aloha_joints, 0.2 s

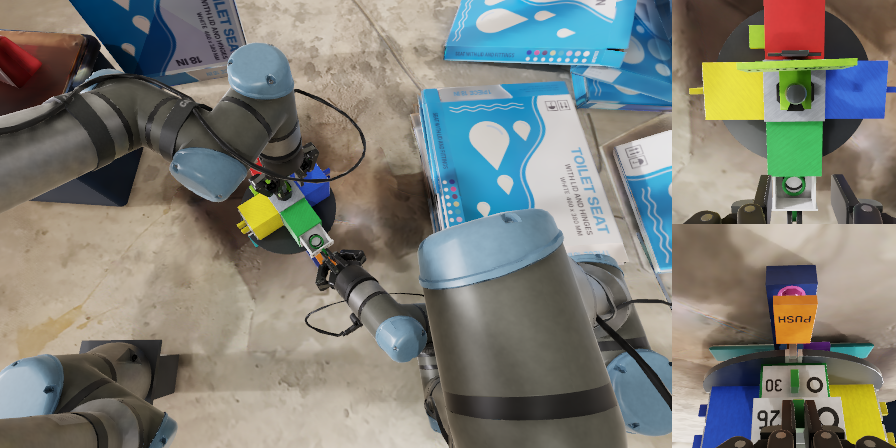R joints 6 -136 -142 38 46 -131, 271 18 152, 63 44 -64, -57 82 1, 9. L joints -118 -99 -112 -61 89 297, 377 92 313, 0 0 -100, 57 -82 0, 43. Camera 75 7 945, 33 -1 -94, -1 -100 1
[-2.059, -1.728, -1.947, -1.066, 1.554, 5.185, 0.49, 0.102, -2.367, -2.485, 0.668, 0.810, -2.285, 0.10]

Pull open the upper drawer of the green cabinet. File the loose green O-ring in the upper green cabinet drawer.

[-1.986, -1.711, -1.863, -1.166, 1.557, 5.257, 0.49, 0.102, -2.367, -2.485, 0.668, 0.810, -2.285, 0.00]
